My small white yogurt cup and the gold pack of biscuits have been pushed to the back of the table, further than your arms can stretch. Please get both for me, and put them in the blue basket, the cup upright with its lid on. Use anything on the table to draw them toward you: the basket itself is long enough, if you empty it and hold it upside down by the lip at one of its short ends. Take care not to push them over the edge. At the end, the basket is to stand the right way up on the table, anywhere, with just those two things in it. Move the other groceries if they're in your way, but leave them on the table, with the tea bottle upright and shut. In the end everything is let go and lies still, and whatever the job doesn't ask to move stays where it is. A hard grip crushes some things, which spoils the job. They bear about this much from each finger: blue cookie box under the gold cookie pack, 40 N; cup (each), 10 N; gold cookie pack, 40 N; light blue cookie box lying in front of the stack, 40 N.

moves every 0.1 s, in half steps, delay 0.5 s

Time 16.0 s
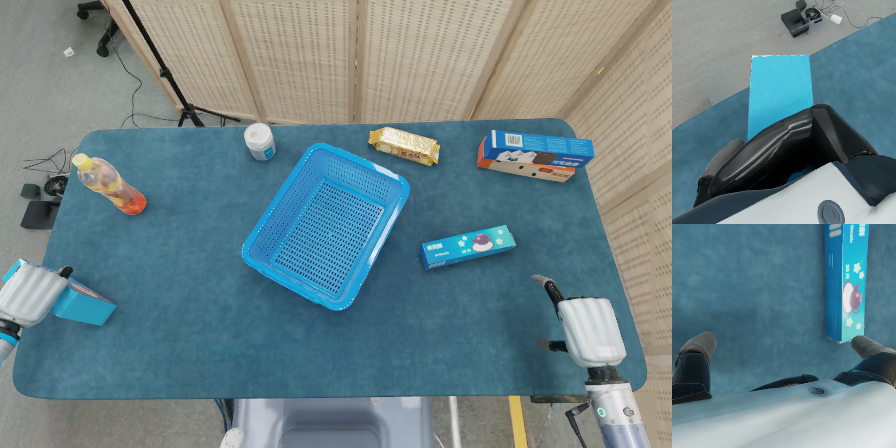C566 R589675283484590541489457590105e607603204 L343682296448580529548499588070e374601218

hold
hold
hold
L502474499
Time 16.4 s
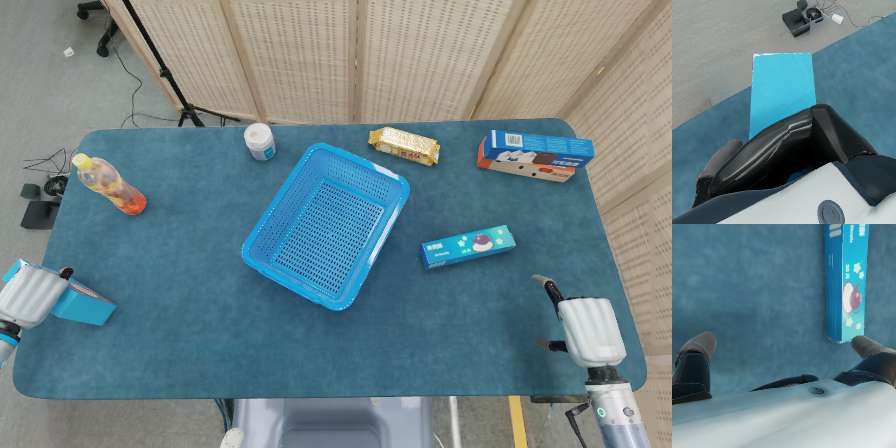C566 R589675283484590541489457590105e607603204 L342683295448581529548499588070e374600218

L502448499
L533432503501502496495
L568434501500504489495
L583458500501504485500
L577478500502502487500
L576490498502504487500
L546492503501502491500
L546490503502502493500
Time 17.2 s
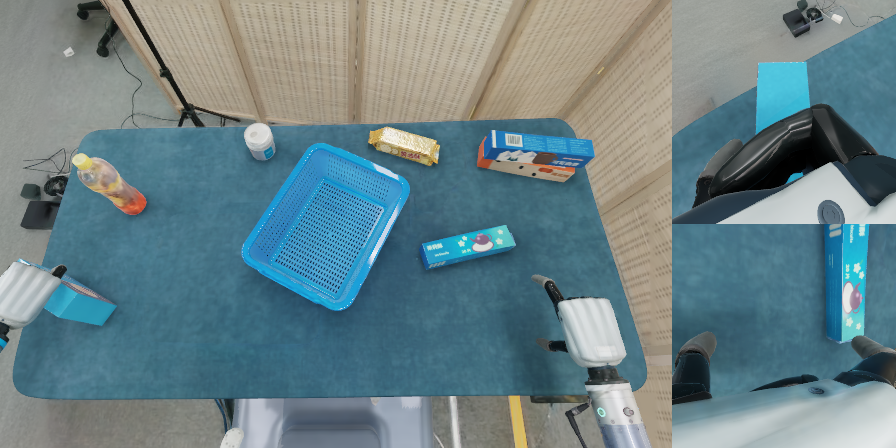C566 R589675283484590541489457590105e607603204 L347674294450582528549499587070e373590218

L560488502501502491500
L577488500502504487500
L545492501502502493500
L545492501502502493500
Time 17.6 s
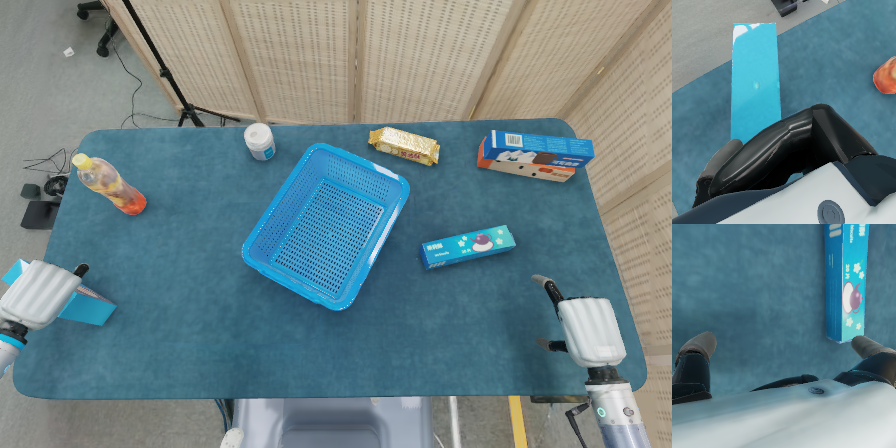C566 R589675283484590541489457590105e607603204 L362670293458586530550495586070e374582218

L560490502500502489500
L577488502502504487500
L547492502502504493500
L547494500501502491500
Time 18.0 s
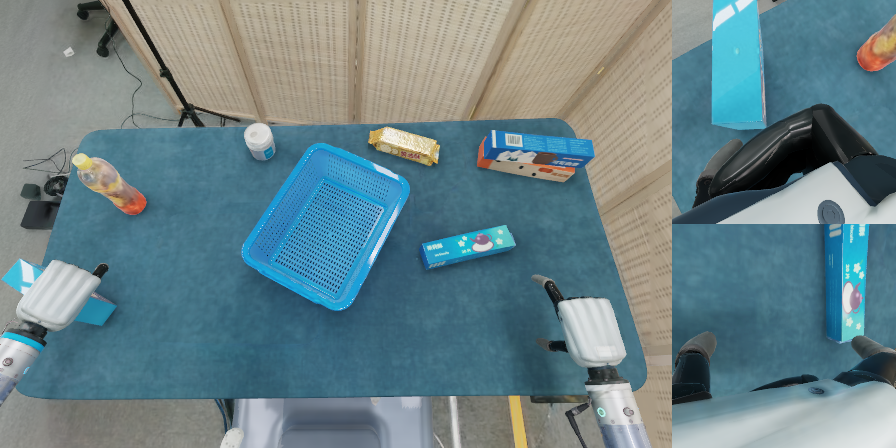C566 R589675283484590541489457590105e607603204 L374669292464588531551491585070e374579218

L561494499501502491500
L579492501500504487500
L549494501501502491500
L549496501502502493500
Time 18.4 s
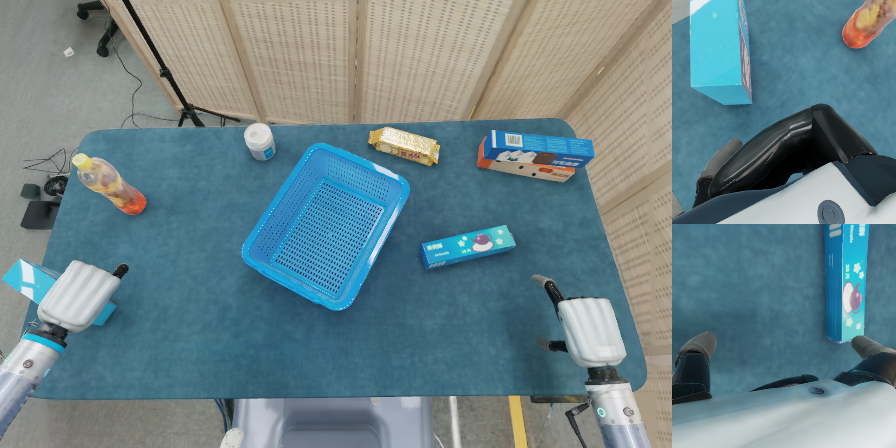C566 R589675283484590541489457590105e607603204 L384668292470590531552488584070e374578218

L562500501500502489500
L581498501500504487500
L547496502500502494500
L551498501499502492500
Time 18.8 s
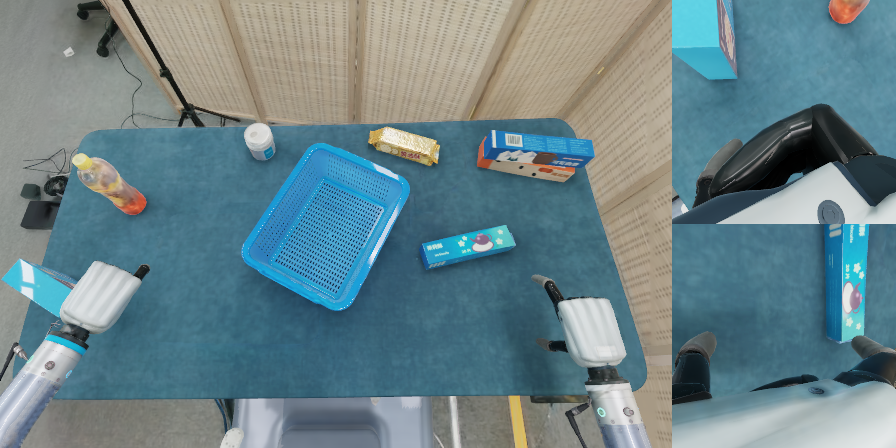C566 R589675283484590541489457590105e607603204 L395667292476592532553485584070e375579219

L560502502499500490500
L581502501500502487500
L549500501499502492500
L551502501499502492500
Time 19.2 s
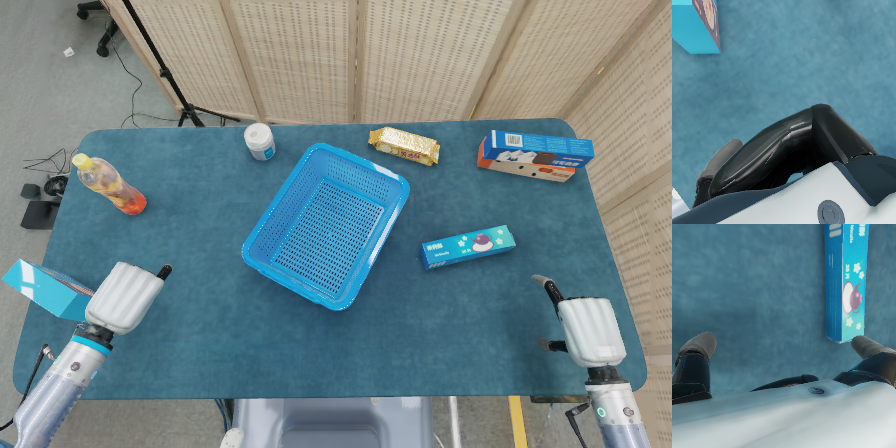C566 R589675283484590541489457590105e607603204 L407668291481593532553483583070e375582221

L560504502499500492500
L583506500498502488500
L551502501499500492500
L551502501499500492500
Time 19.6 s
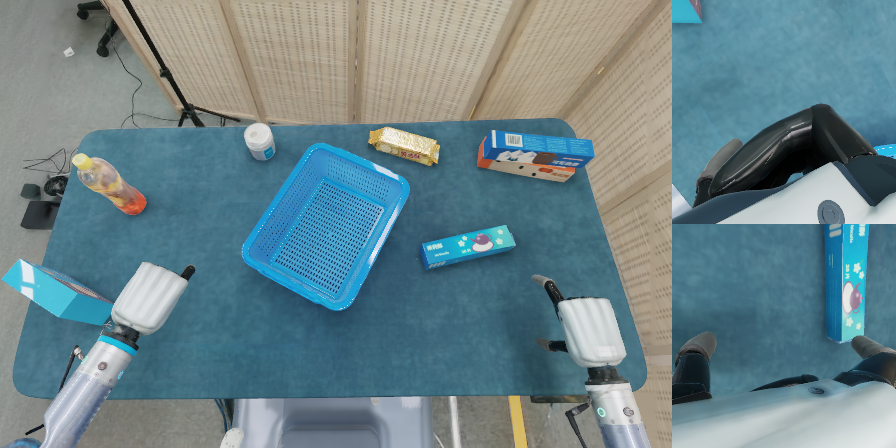C566 R589675283484590541489457590105e607603204 L419668291487594530552480583070e376587225

L559508504497500492500
L582508503498502488500
L549504501500500494500
L551506499499500492500
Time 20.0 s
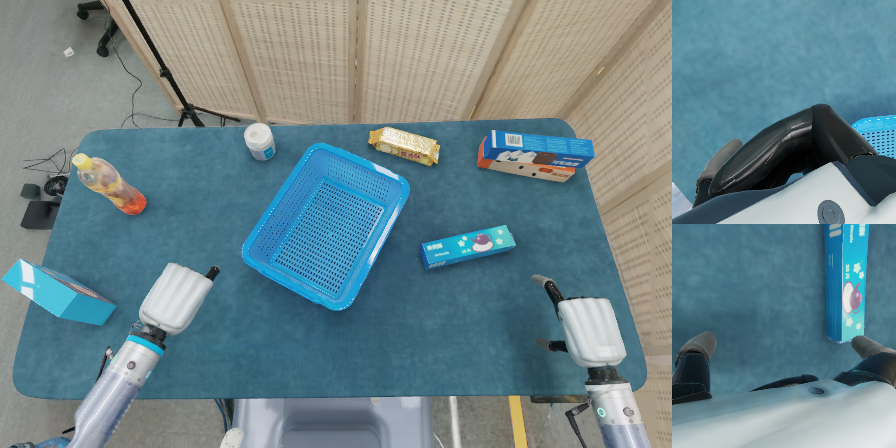C566 R589675283484590541489457590105e607603204 L431670291492595529552479583070e378593229

L561510504497498492500
L577510502497500491500
L547504502500500494500
L546506503500500494500
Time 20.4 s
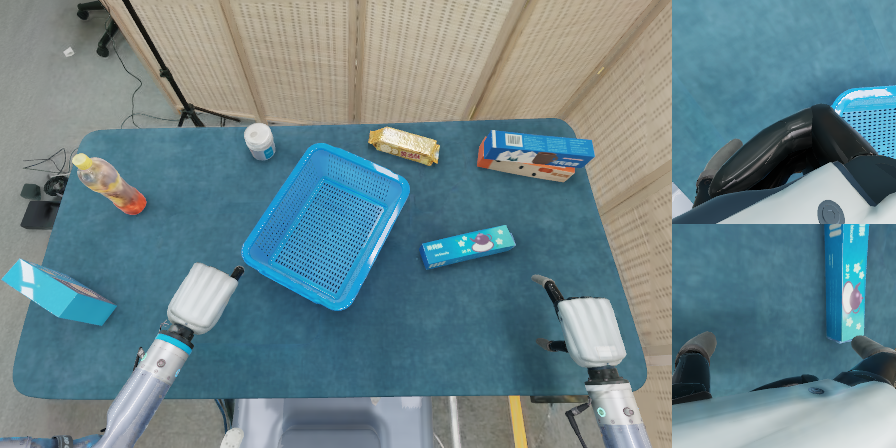C566 R589675283484590541489457590105e607603204 L442672291496596528550478583070e382601234

L557510505497500492500
L577510502497502491500
L546504503
L546506503500500494500
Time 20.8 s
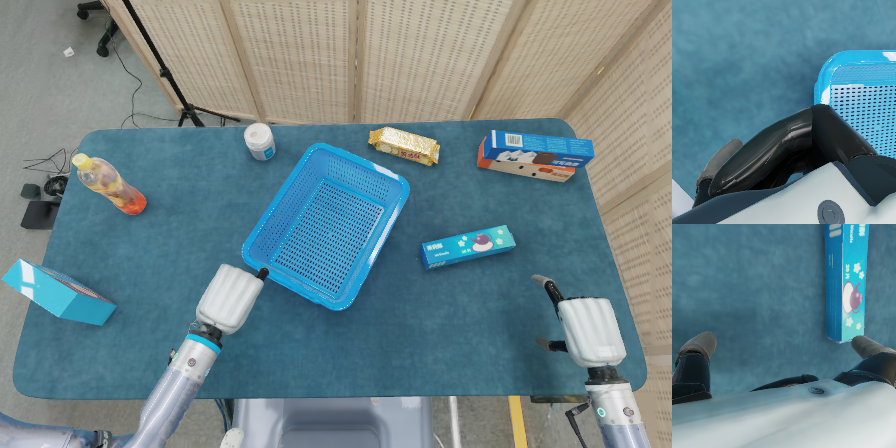C566 R589675283484590541489457590105e607603204 L453674290500597526549477584070e388610239

L549510506500498494500
L556508501498500494500
L543506502499498496500
L531502504
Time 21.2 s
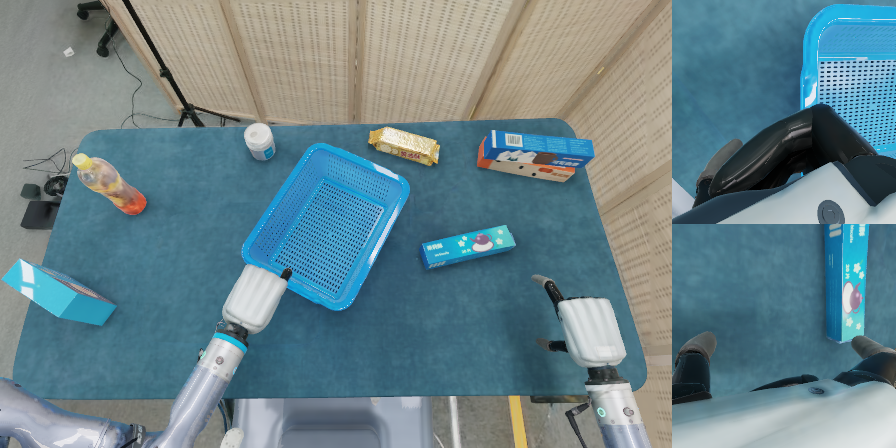C566 R589675283484590541489457590105e607603204 L464676290505597524548477584070e395616242

L522504503499500496500
L520502503
L520502503
L518502502
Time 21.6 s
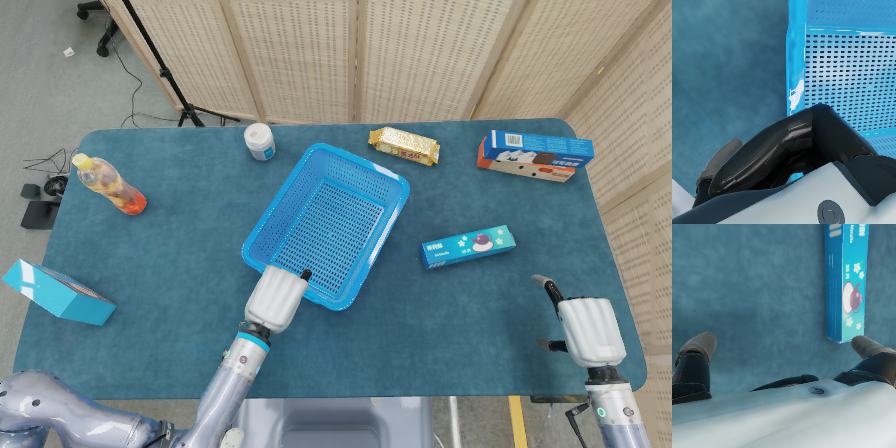C566 R589675283484590541489457590105e607603204 L474678291508597523547476585070e401621244

L514502503499498498500
L514502503
L514500503501500497500
L511500502
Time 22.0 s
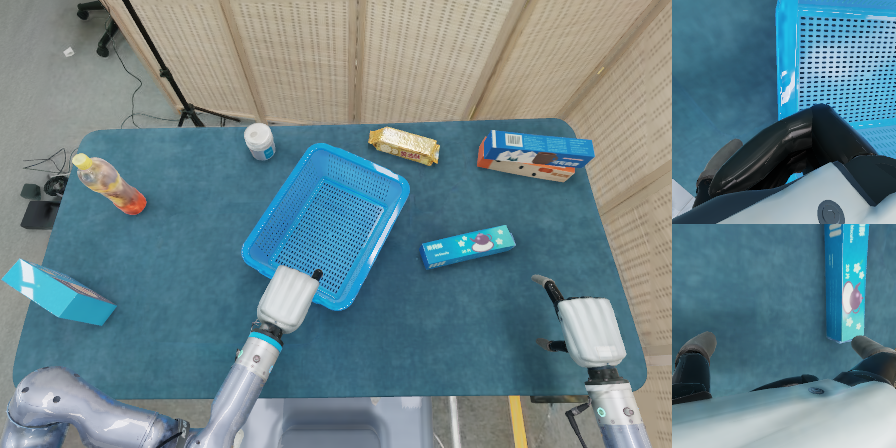C566 R589675283484590541489457590105e607603204 L478679291510597522547476585070e405624245

L505500502
hold
hold
hold
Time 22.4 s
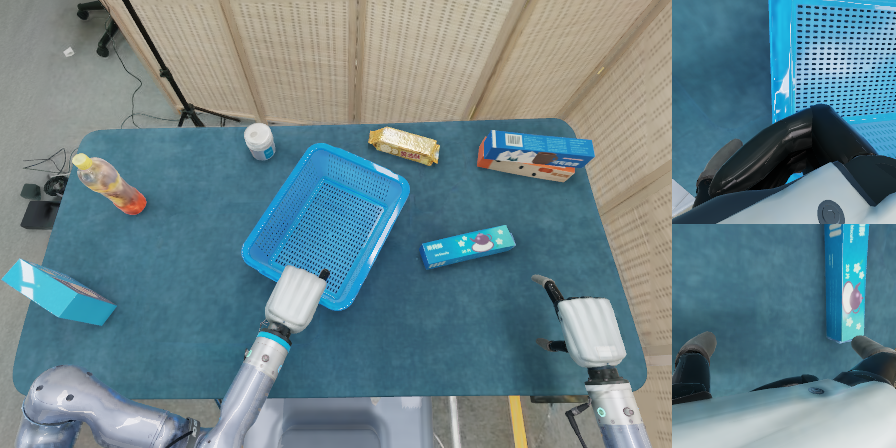C566 R589675283484590541489457590105e607603204 L481680291511597521546476586070e408625245

L501506504
L501510504
L503514503
L503514503
L501516502
L501516502
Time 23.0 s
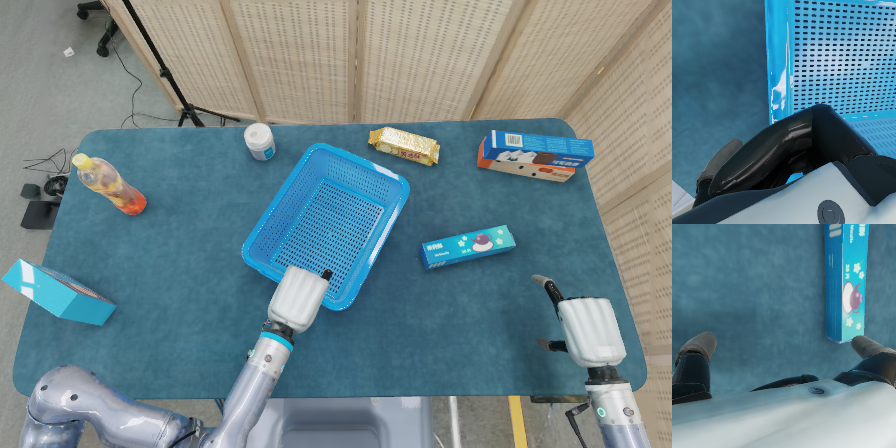C566 R589675283484590541489457590105e607603204 L482680291511597522546476586070e409626245

L501516502
L499514503
L499516503
L499516504
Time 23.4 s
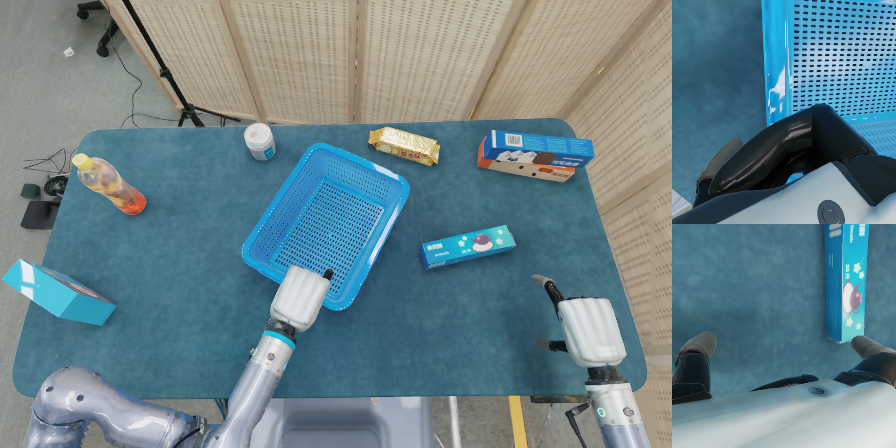C566 R589675283484590541489457590105e607603204 L482683292512597522546475585070e409627245

L501516504
L501512502
L500512500
L499514503
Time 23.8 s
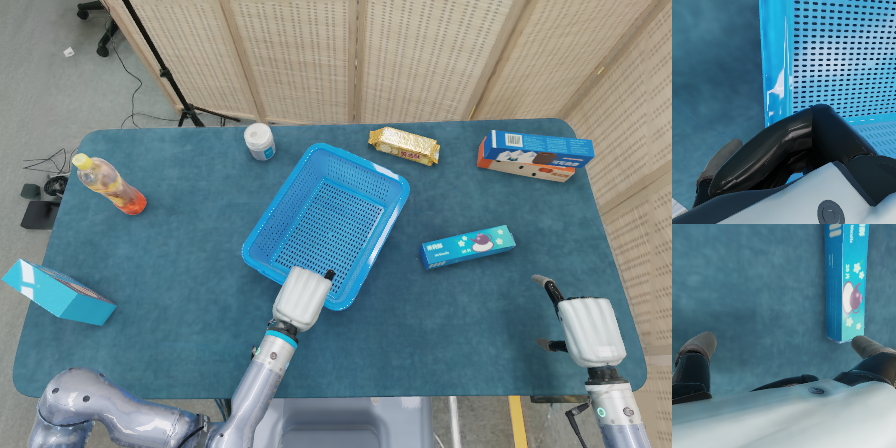C566 R589675283484590541489457590105e607603204 L483685292511597522546475585070e410628245

L499516503
L499516503
L501516502
L499516503
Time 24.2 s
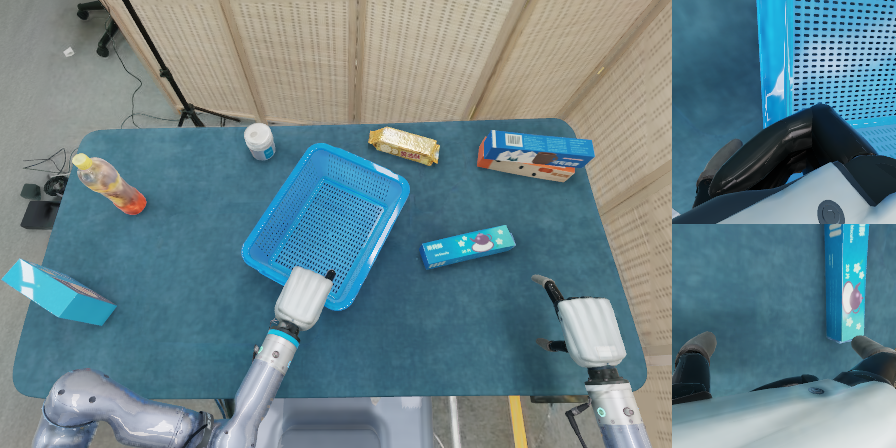C566 R589675283484590541489457590105e607603204 L483688293511597522546475585070e411629244

L499516503e508498504
L498516501e508498506
L500500500500500500500
L500500500
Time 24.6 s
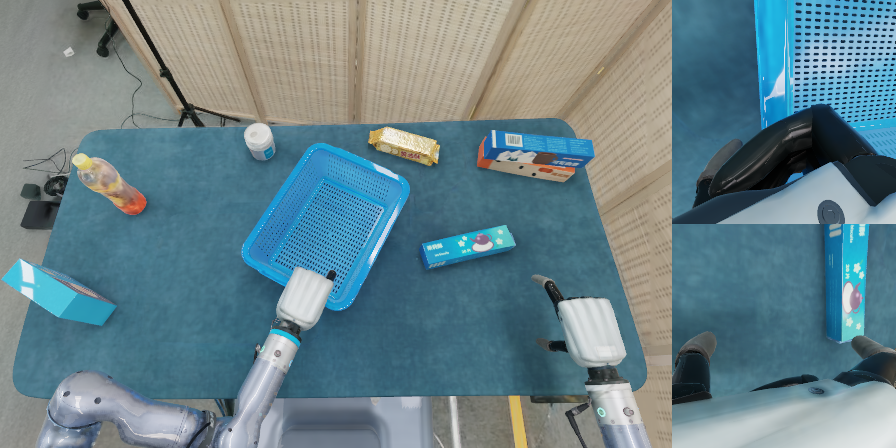C566 R589675283484590541489457590105e607603204 L483691294511597522546475585070e412630244

hold
L500500500
hold
L498502501501500502460
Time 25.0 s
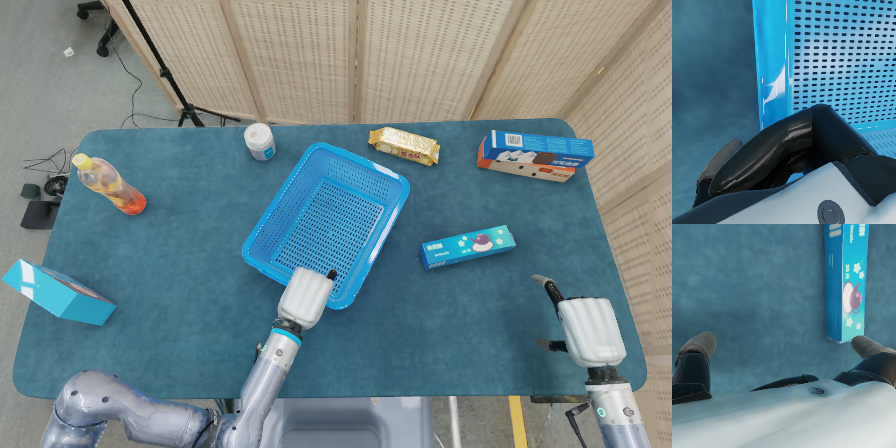C566 R589675283484590541489457590105e607603204 L484692294512597523545474585070e413630244

L499502503503500501460
L500500500501500502460
L500500500500500500474
L500480506
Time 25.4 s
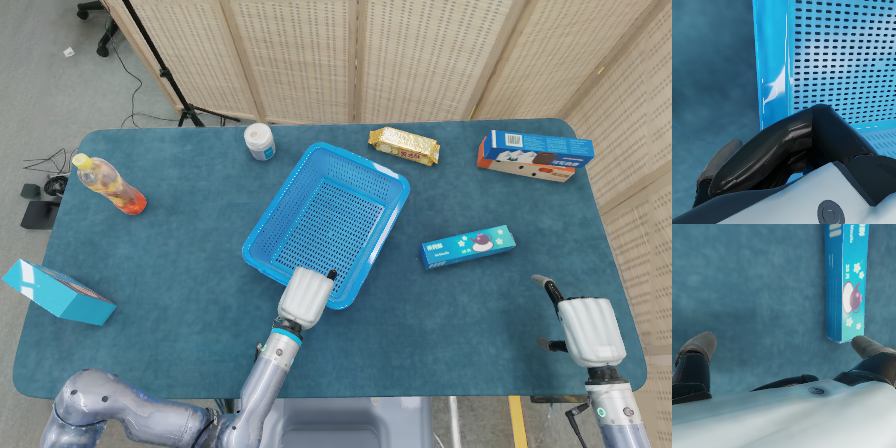C566 R589675283484590541489457590105e607603204 L484692294512597522545474585070e413630245

L500460511502500499500
L500436523
L501424533504500499500
L504408545506500498500
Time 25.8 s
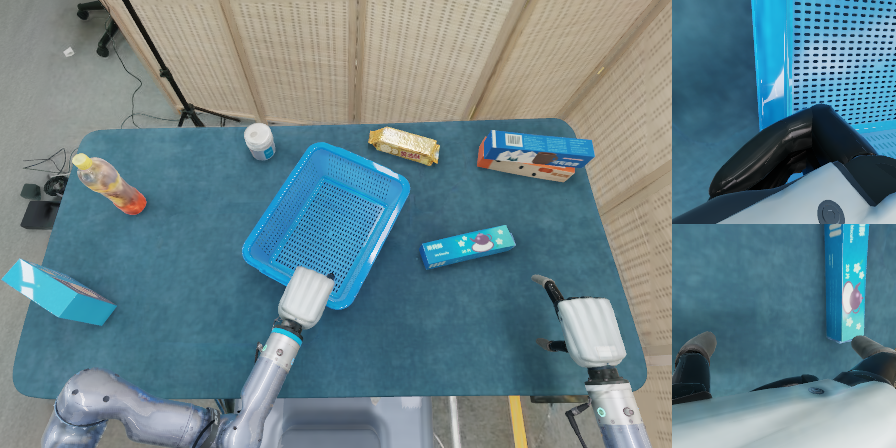C566 R589675283484590541489457590105e607603204 L484692294512597523546474585004e413629245

L505406549
L503418544
L505434537504502499500
L503462520e500464513
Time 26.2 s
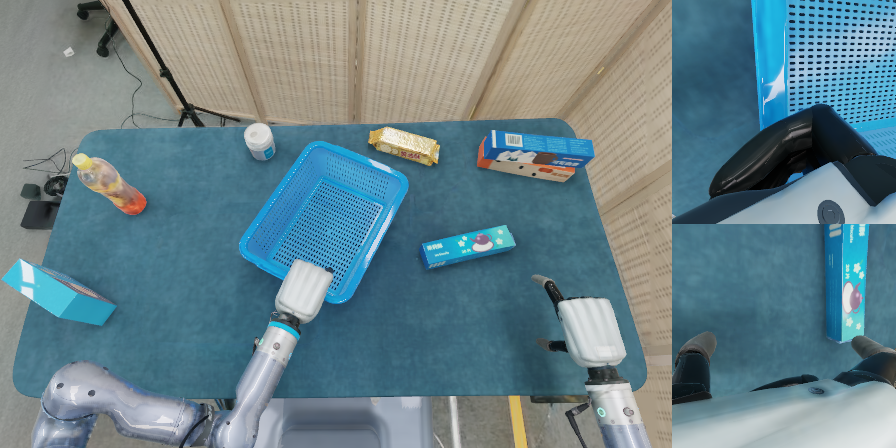C566 R589675283484590541489457590105e607603204 L483684297511597522545475586002e411625247

L503478509
L501492504
L499494504
L499492504
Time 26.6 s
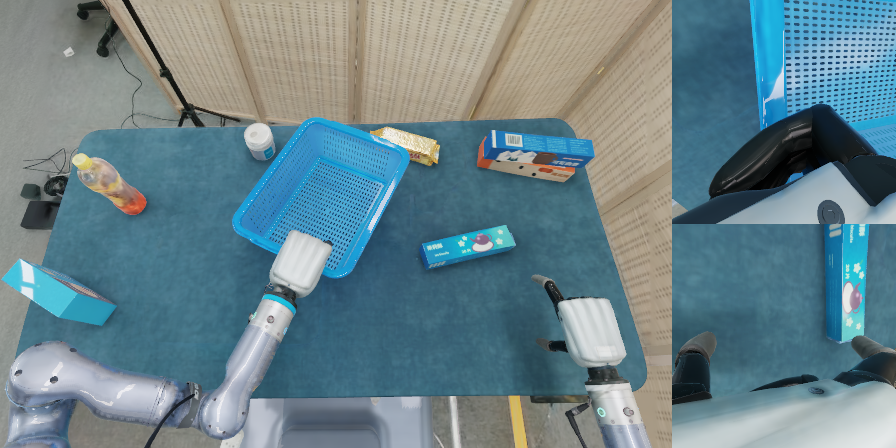C566 R589675283484590541489457590105e607603204 L483669305512597522545475586002e409614252

L499492504
L501494504
L501496502
hold
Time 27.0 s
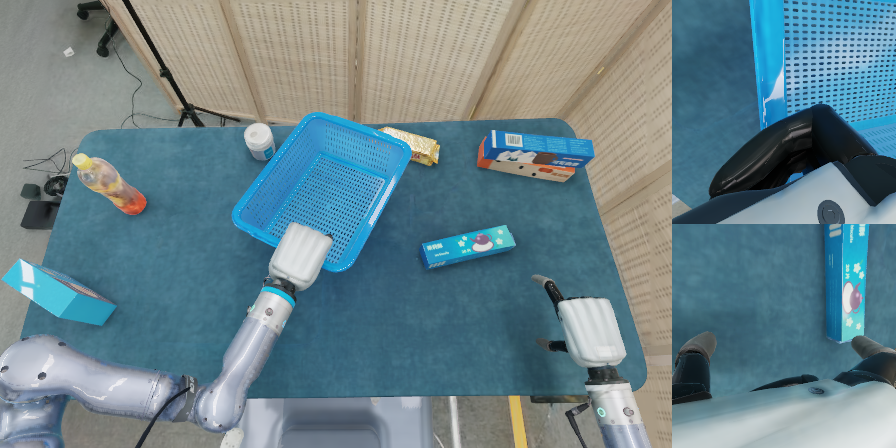C566 R589675283484590541489457590105e607603204 L484667306512597522546475585002e409611254

hold
hold
L494488502495496491500
L489478504491494482500
L479470507489490474500
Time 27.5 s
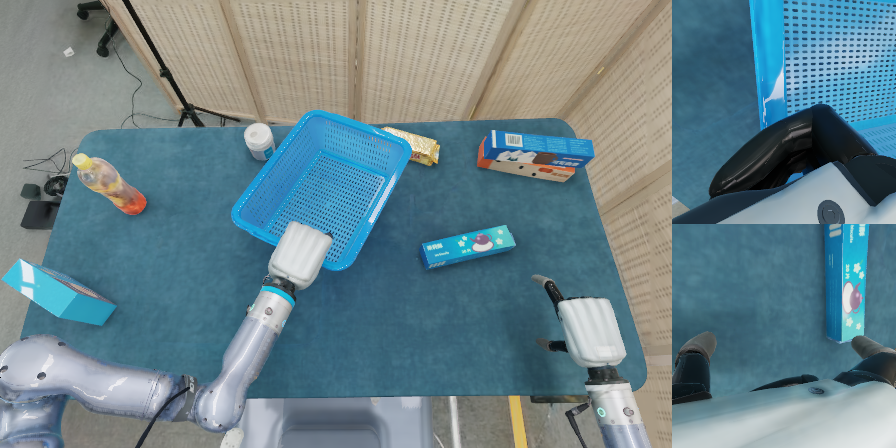C566 R589675283484590541489457590105e607603204 L484666307512596523546474585002e408610253

L472466506485488469500
L470460506484488467500
L471460508484488467500
L471460508483488466500
L470460506485488465500
L470460506486488467500
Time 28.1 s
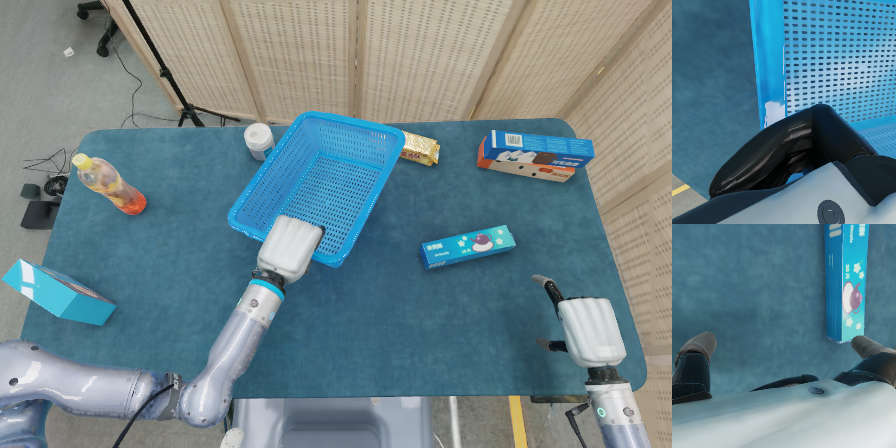C566 R589675283484590541489457590105e607603204 L481660308528594517535474590002e402607251

L472462506484488467500
L475460507484488467500
L475460507483488466500
L472460506483490466500
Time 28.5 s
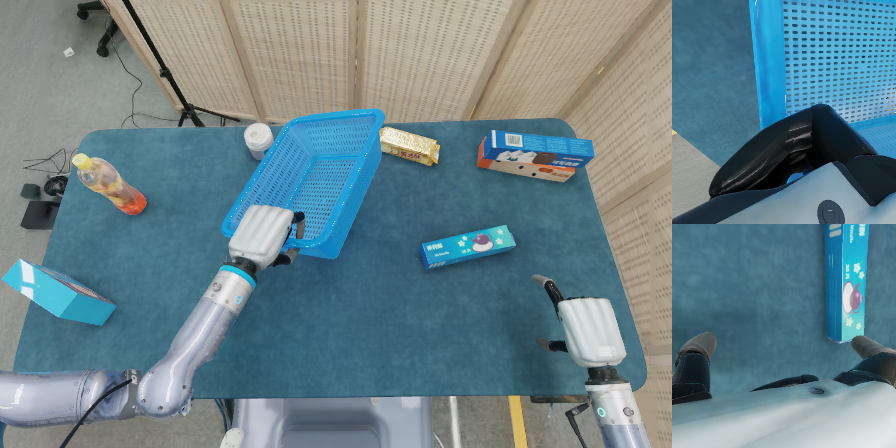C566 R589675283484590541489457590105e607603204 L475651309550586510520477595002e392603245

L472460506486490467500
L471460508486488467500
L471462508483488466500e479472471
L471462508483488466500e482470473
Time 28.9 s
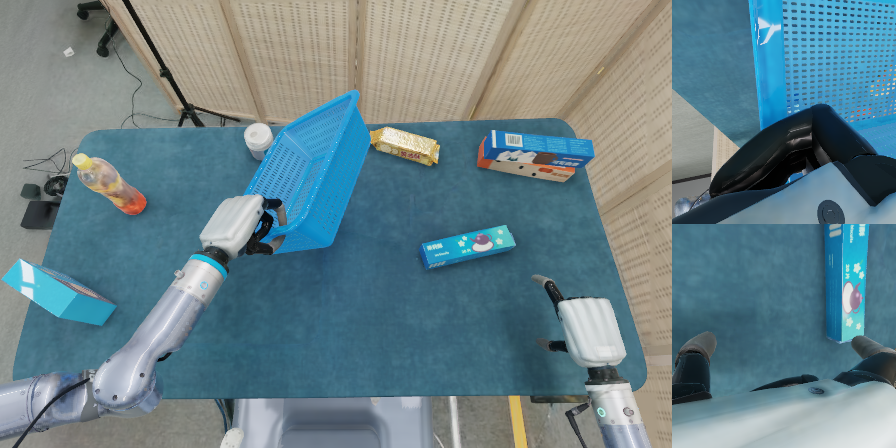C566 R589675283484590541489457590105e607603204 L471644311567574506508484598002e386600239

L471460508484488467500
L473462508486488467500
L472464506486488467500
L472470504485486465500
